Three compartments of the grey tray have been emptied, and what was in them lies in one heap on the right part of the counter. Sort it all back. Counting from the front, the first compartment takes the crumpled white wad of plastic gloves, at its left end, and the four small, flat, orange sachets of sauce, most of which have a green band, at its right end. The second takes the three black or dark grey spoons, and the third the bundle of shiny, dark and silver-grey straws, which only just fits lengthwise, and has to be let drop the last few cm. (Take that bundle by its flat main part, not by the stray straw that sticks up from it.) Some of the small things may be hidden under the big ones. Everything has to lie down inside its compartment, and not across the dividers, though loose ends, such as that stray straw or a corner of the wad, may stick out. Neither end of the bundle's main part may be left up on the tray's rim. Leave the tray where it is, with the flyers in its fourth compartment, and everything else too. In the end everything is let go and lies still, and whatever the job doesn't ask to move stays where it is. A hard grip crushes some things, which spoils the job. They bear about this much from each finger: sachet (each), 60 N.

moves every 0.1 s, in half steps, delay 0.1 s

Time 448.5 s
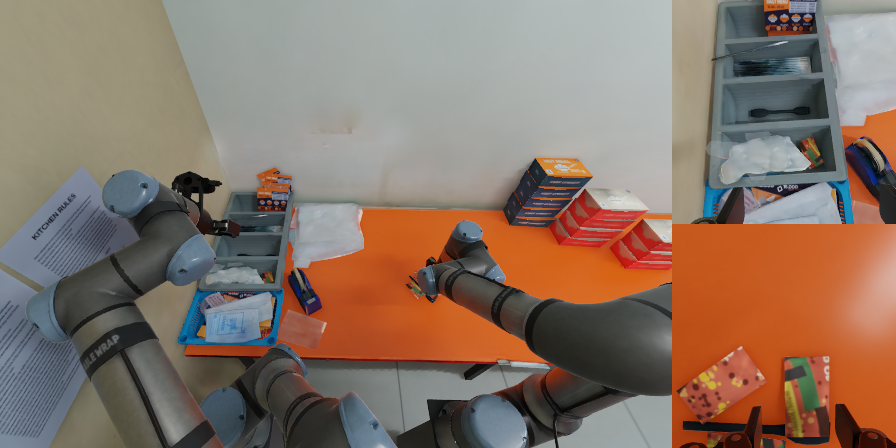C548 R595733378499600501559501419054 L424642368504589546600498495088

R507504493
R504502497
R504502497
hold
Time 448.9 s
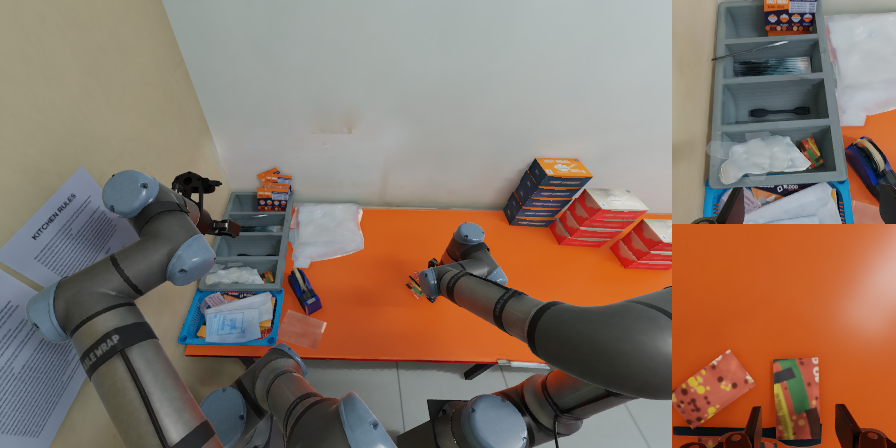C548 R596733377500600501558501419054 L424642368504589546600498495088

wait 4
R495510497
R491522496500496500500
R489526494
R489534494498494500500
R491538494
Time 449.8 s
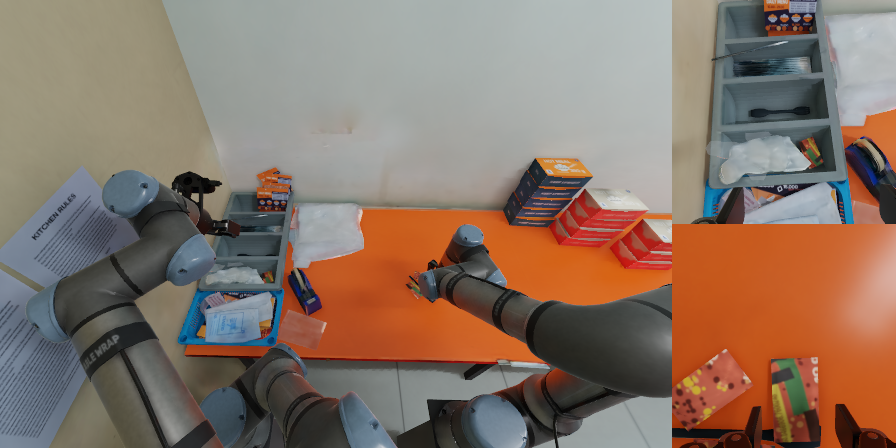C548 R595735377500600501559501419054 L424642368504589546600498495088

R493538495
R495534497
R495530497
R498524498
